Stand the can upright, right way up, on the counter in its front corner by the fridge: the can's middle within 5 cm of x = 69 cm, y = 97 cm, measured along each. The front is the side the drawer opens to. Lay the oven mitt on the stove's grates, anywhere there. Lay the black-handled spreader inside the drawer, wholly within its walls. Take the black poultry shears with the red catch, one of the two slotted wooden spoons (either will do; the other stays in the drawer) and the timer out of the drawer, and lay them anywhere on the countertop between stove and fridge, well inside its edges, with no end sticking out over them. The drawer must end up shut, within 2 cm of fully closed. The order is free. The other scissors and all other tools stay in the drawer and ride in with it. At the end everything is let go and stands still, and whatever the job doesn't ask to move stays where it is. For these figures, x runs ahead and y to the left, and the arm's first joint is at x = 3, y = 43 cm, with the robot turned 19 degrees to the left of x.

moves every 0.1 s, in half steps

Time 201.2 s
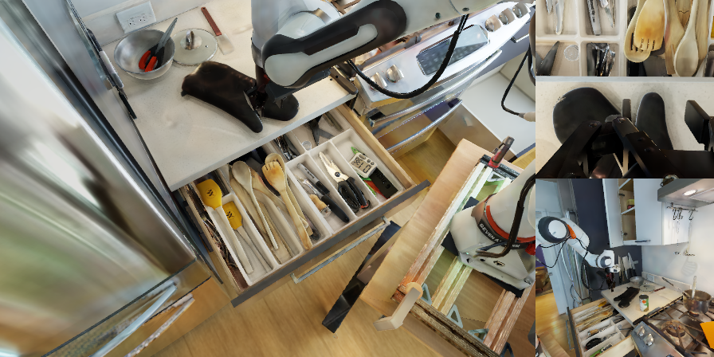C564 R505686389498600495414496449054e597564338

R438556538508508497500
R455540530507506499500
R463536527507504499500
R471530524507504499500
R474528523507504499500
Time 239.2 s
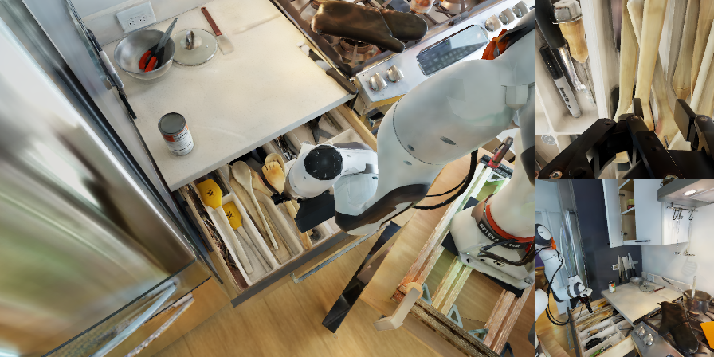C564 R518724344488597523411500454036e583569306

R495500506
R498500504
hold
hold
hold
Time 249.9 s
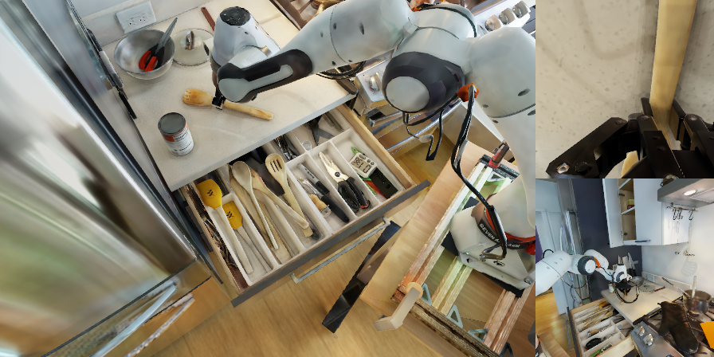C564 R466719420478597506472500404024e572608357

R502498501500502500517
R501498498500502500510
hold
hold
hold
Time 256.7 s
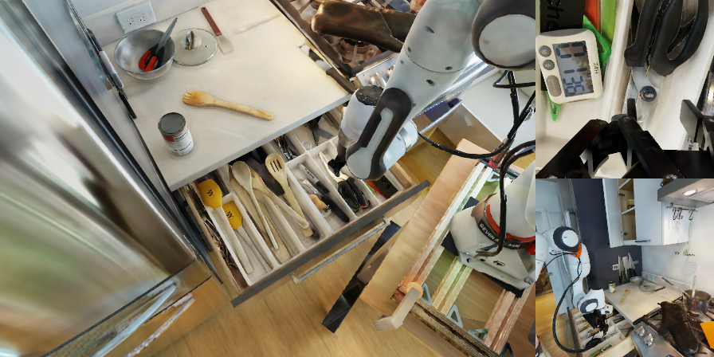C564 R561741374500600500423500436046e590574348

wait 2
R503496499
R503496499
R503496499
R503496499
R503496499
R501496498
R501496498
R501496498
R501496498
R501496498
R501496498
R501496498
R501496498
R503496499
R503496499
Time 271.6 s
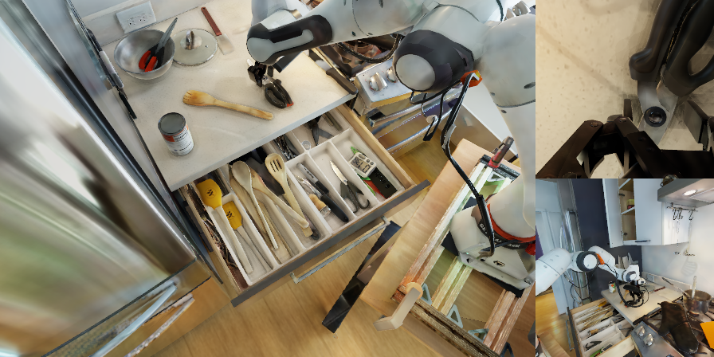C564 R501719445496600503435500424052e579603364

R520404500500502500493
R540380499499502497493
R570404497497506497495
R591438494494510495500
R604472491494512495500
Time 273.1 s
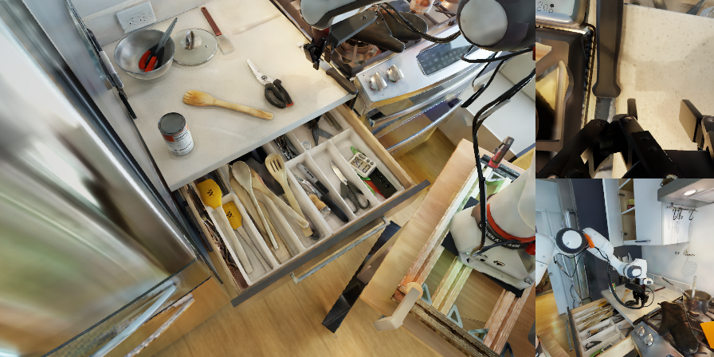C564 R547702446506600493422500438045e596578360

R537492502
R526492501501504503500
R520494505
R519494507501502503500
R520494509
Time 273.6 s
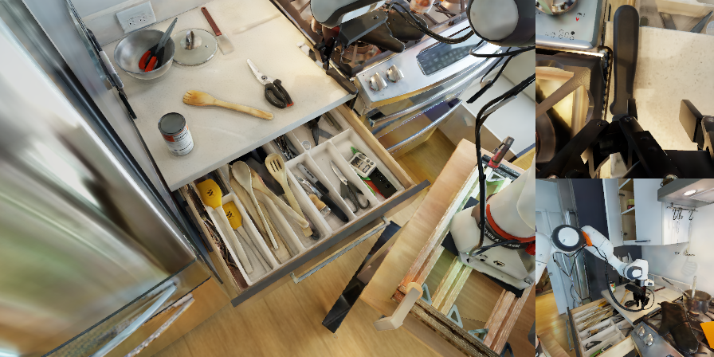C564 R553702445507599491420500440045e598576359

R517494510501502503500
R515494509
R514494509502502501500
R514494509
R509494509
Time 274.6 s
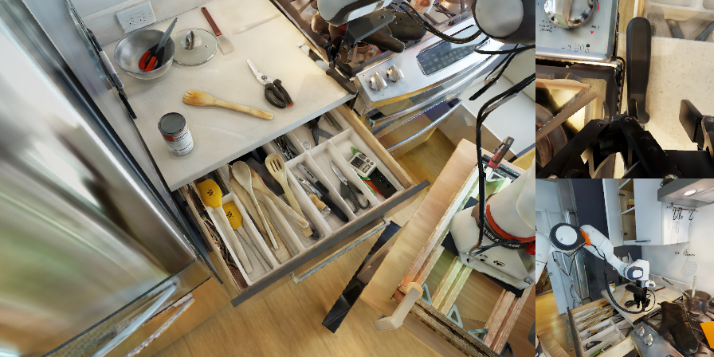C564 R558702445508599490419500442045e600575359

R496496509
R495500506
R496502505
R496504505
R498504504
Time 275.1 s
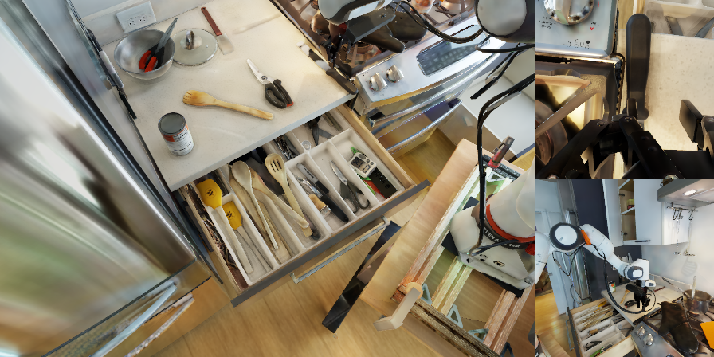C564 R557701446506599491419500442045e600574359

R501504503
R503504503
R503504503
R502504501
hold
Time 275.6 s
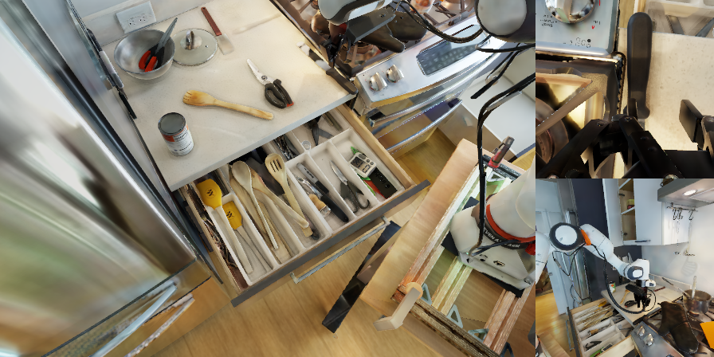C564 R557701446506599491419500441045e600574359

hold
hold
R508506493507496490495
R516510485516490481495
R517524482516490479495
R515532478515494483500
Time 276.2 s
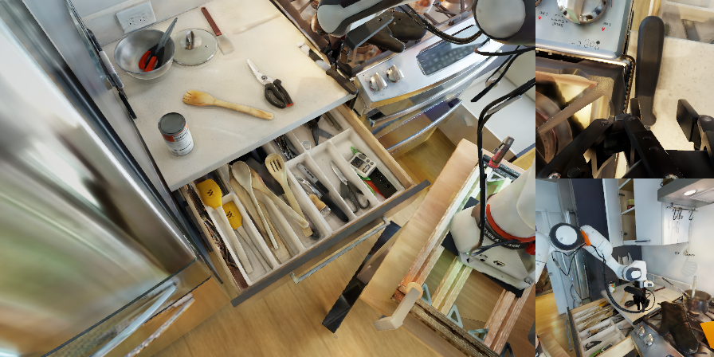C564 R559704445514599497423509437040e599574359

R517540483510500489500
R519544493505502494500
R519534502504504495500
R515534505503504497500
R512530508
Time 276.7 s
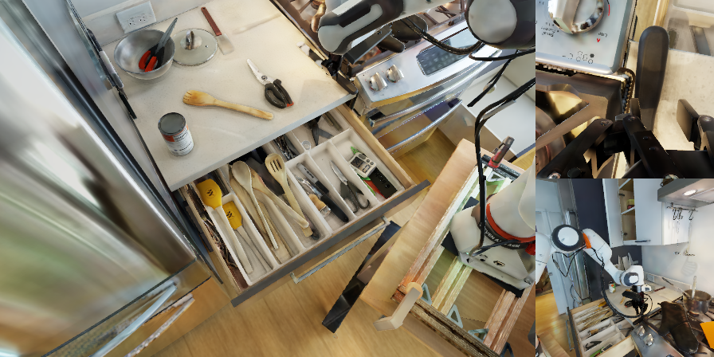C564 R561711443516599500424512436040e597576359

R508528506
R508522506
R508518506
R508516506
R508518506
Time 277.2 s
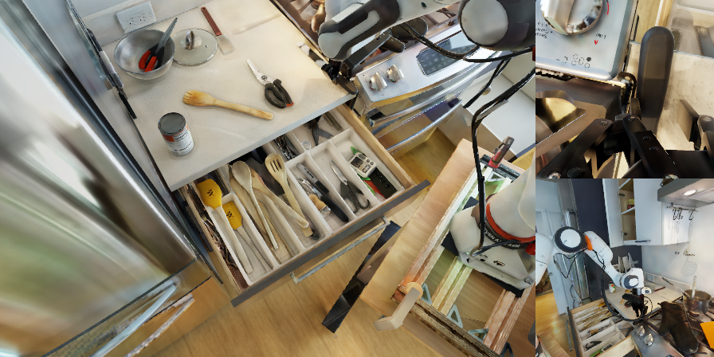C564 R562715443517599500424513436040e596578360

R508518506
R508520506
R507516508
R506510507
R506504507
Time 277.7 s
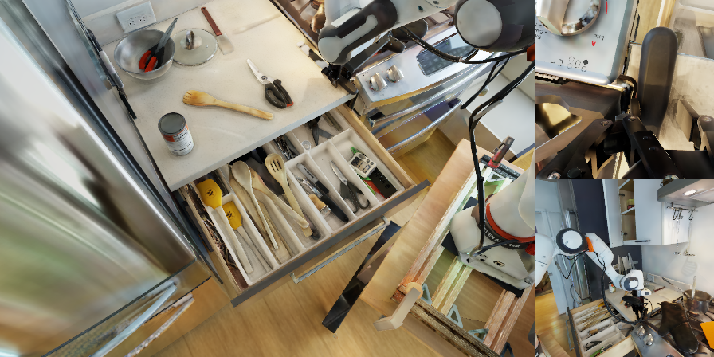C564 R562718443517599500425513436040e595579361

R506502507
R506502507
R506502507
R506502507
R506502507
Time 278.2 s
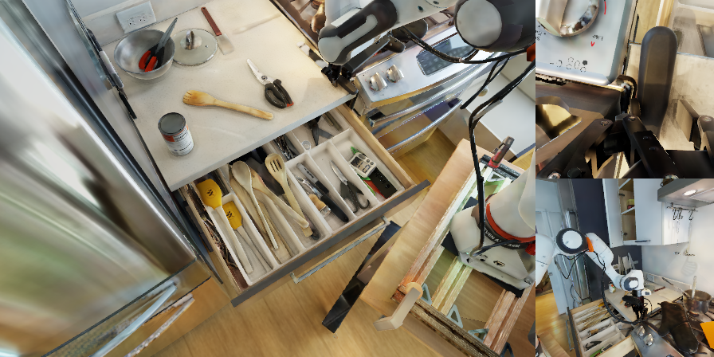C564 R562718443517599500424513437040e595579361

R506502507
R504500506
R504500506
R504500506501500498460
R504500506501500498460
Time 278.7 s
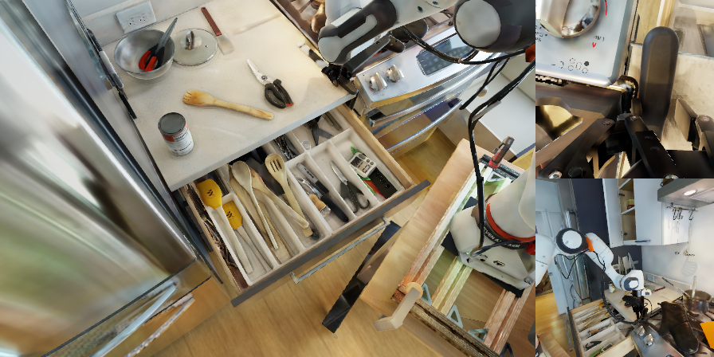C564 R563718443517599501423513438032e595579360

R502502505501500498463
R496502500499498497472
R496502498499498497473
R496502498498498499473
R496502498
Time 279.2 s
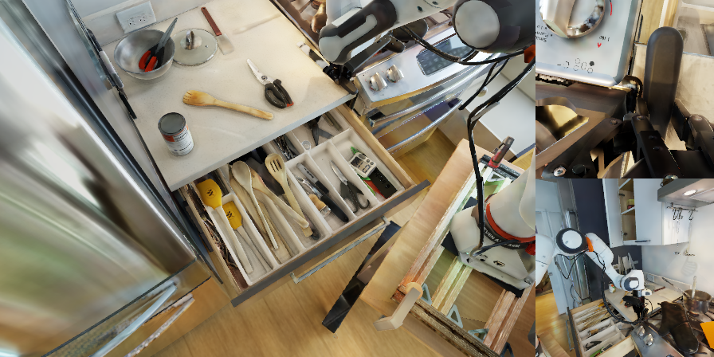C564 R563718444517599501423514438028e595579360

R496502498
R496502498
R496502498
R500470491
R500438485
R502430457499500502490
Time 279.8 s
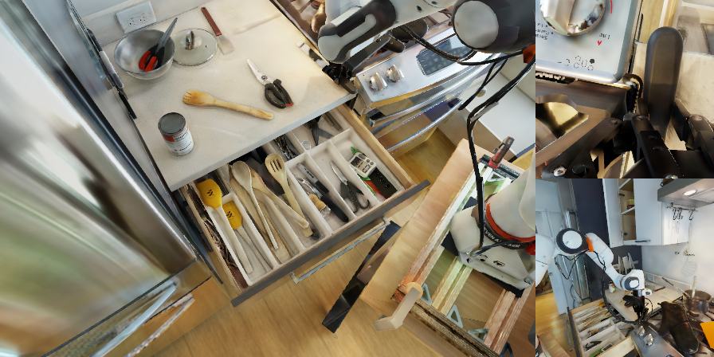C564 R563717444517598501423514438028e595579360

R505424427500502504490
R510428399500502504490
R512442407
R516454399502504505490
R517464396503506508490
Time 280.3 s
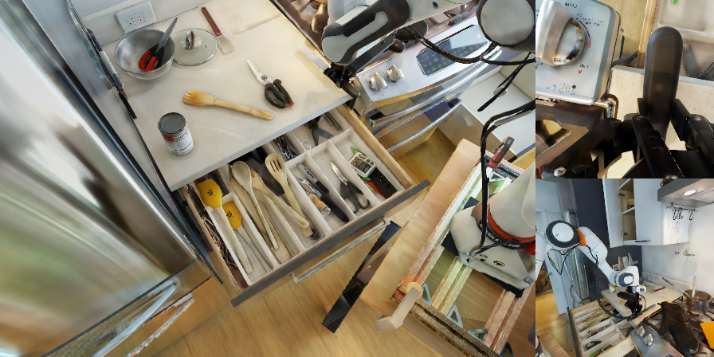C564 R562711433516599499422512438028e598571353

R519470388504506511490
R516472404505504509490
R514470398506504511490
R513468396506504511490
R514470385506504511490
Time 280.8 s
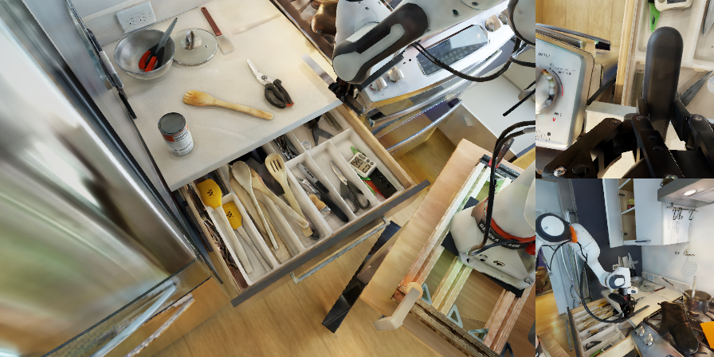C564 R564711418513599499420510440028e602565346

R512470402506504511490
R510470399506504511490
R510470397506504511490
R511470386505504513490
R508470402506504511490
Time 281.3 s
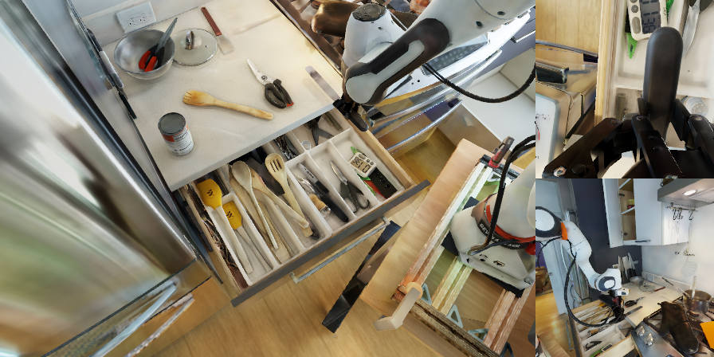C564 R565711403510599500419508442028e606560340

R509470400506504511490
R509470396506504511490
R510470388505504513490
R509472405505504513490
R510470403505504513490
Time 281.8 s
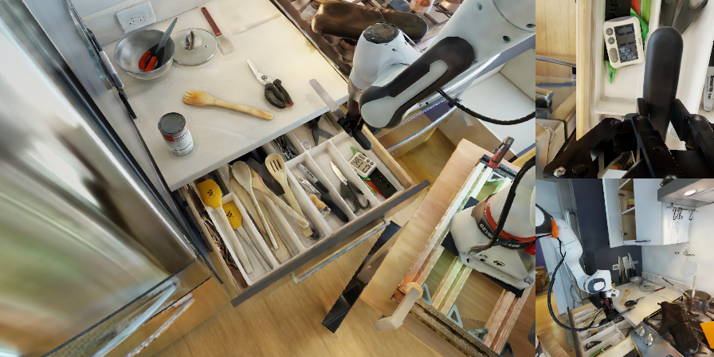C564 R566711389507600500417506444028e611556334

R510472399507504514490
R509472390507504514490
R509474405505504513490
R510486408505504513490
R511500410505504513490
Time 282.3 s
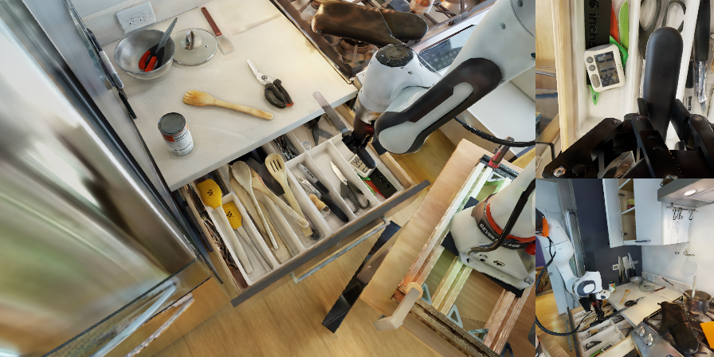C564 R567711373503600501416503446028e616553328

R510510408505504513490
R508534420504502511490
R506554439503502508490
R503556460504502506490
R502572477502504505490
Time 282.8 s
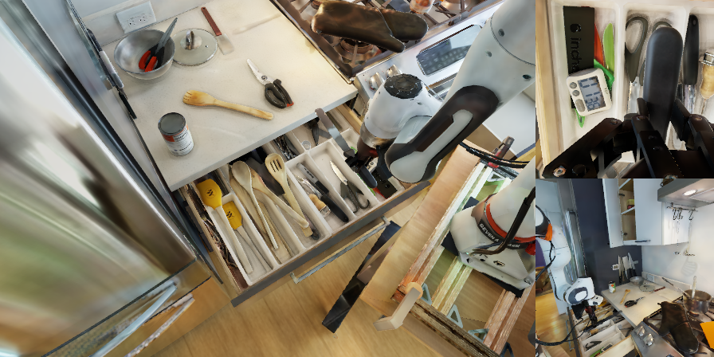C564 R568718363500600502416501446028e611555329

R498582486
R497568492
R494574499
R492580503
R491564505
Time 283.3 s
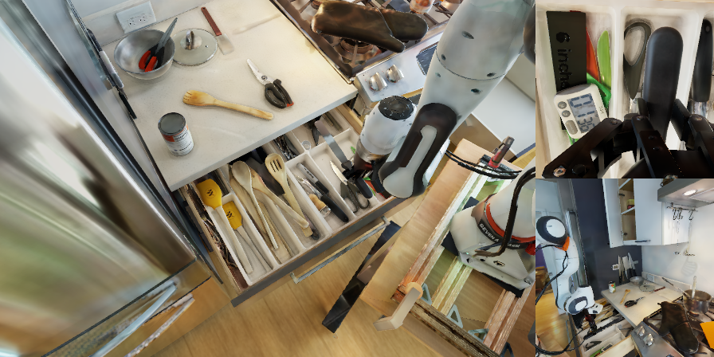C564 R569732361500600502415501447028e596564338

R492566503
R490562502
R488556501
R488544501
R489536499
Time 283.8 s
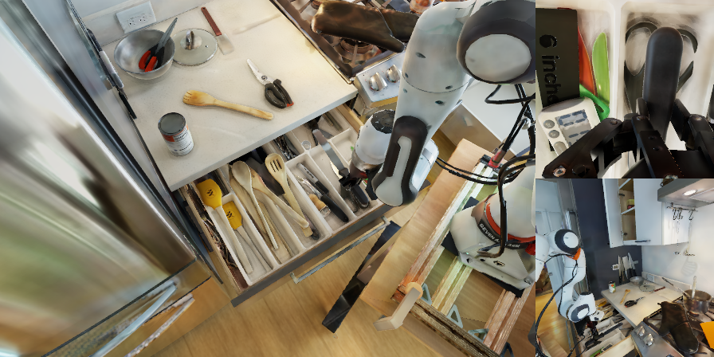C564 R570745361501600502415502447027e585577346

R489526499
R489518499
R489512499502502505490
R489504499502502505490
R489502499501502507490
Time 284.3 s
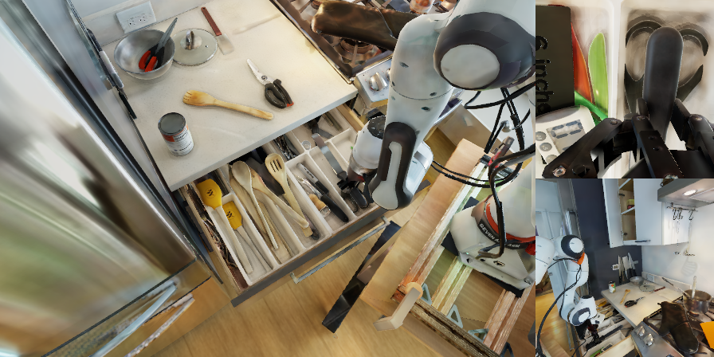C564 R569751362501600503415502447028e581582348

R490502498501500507490
R490506498
R491504496
R491500496
R491496496
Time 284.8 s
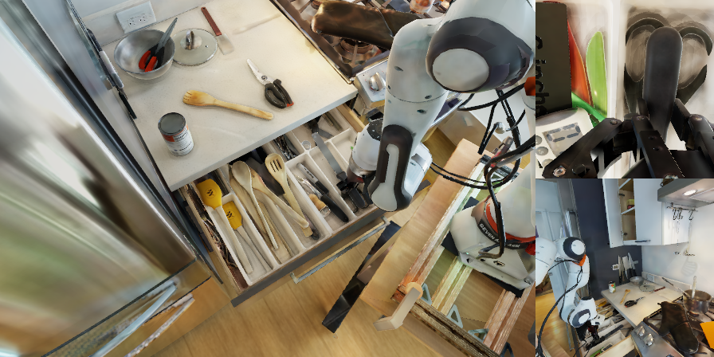C564 R569752362500600503415502447027e580585349

R491492496
R491492496
R491492496
R493494497
R493494497
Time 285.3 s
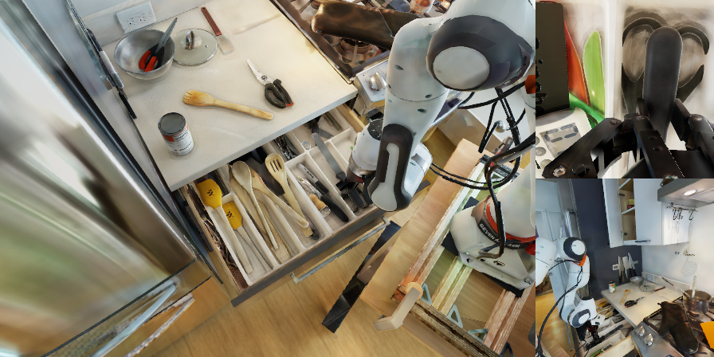C564 R568752362499600503415501448027e580585350

R495494497
R499494497
R502494501
R504494500
R504494500
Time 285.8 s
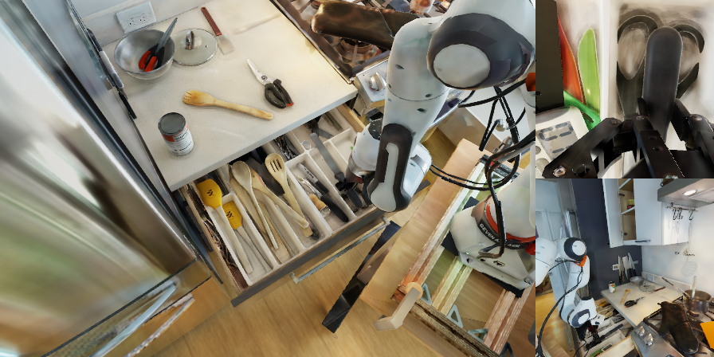C564 R568752362498600503415500447027e580585351

R505494498
R505494498
R505494498
R503494499
R502494501
R499494502
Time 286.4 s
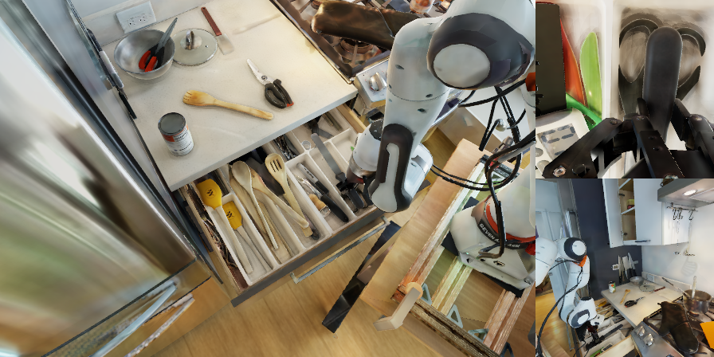C564 R568752361498600503415500447027e580585351

R499494502
R499496502
R499496502
hold
hold
hold
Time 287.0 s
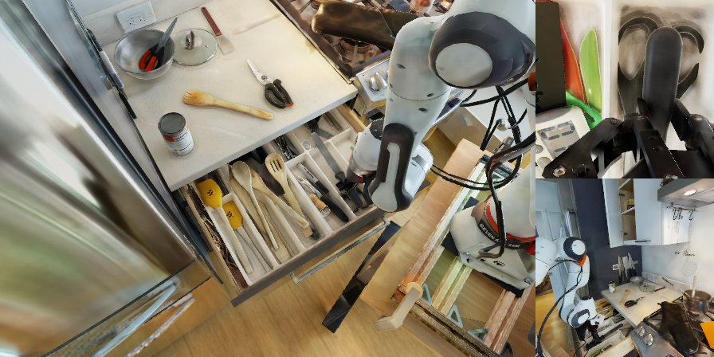C564 R568752362498600503415500447027e581584350

hold
hold
R502500501499500497515
R502500501499500497515
R503500499499500497515
R503502499499500497508
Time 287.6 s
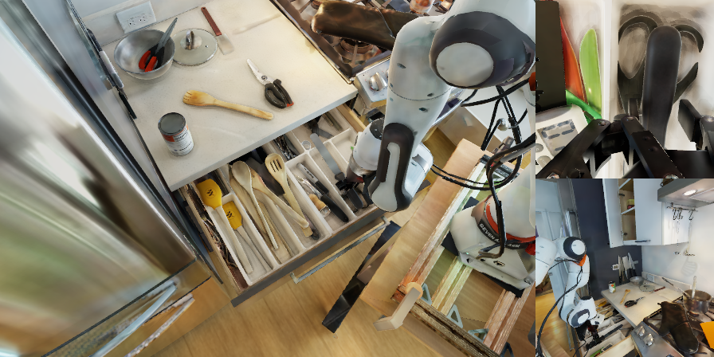C564 R568751362498600503415500447043e581584350

R503502499
hold
hold
hold
hold
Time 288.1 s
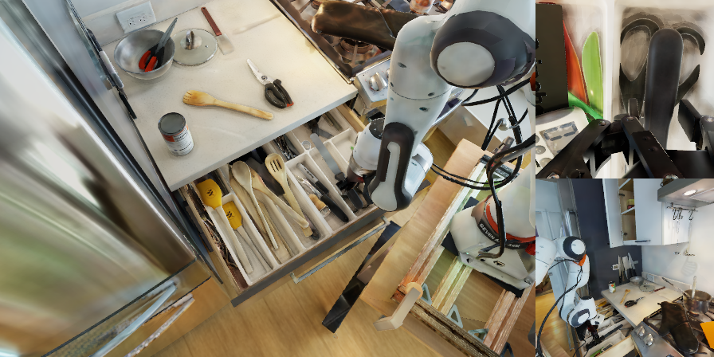C564 R568751361499600503415500447042e581583350

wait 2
R497470501
R497438501
R501410503
R508392506
R517408510502514501540
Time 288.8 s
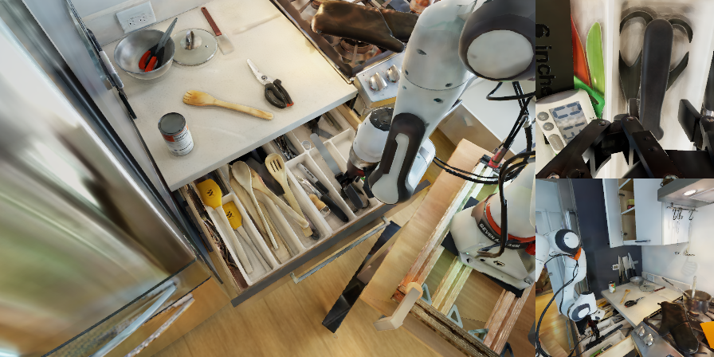C564 R567742363499600503415501448044e587575346

R523434513503528499540
R526464514503540497540
R526486516504548495534
R521500516504552495525
R518506517505554494516
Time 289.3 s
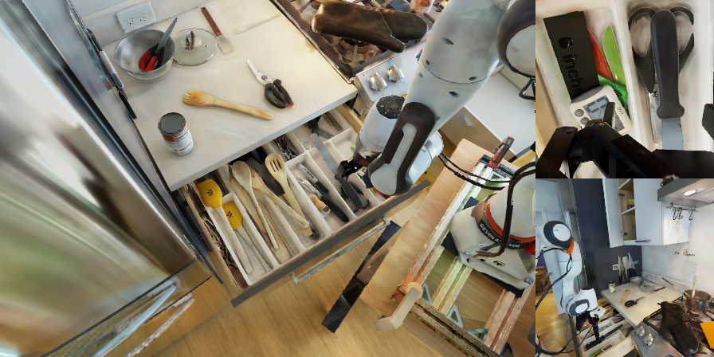C564 R571736367502600505406503466081e592568340

R517508521505556494507
R512510526505556494500
R509512528506556496500
R510516531506556496500
R513520533507556494500
